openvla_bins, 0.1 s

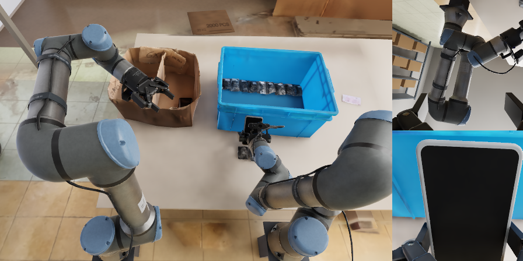R 273 10 1095, 8 -30 95, 100 4 -7, 82. L -105 -94 794, 79 62 -4, 48 -57 67, 87. Camera 1022, 2 -53 -85

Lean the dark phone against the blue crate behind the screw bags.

128 129 133 127 129 128 122 128 128 128 128 128 128 255
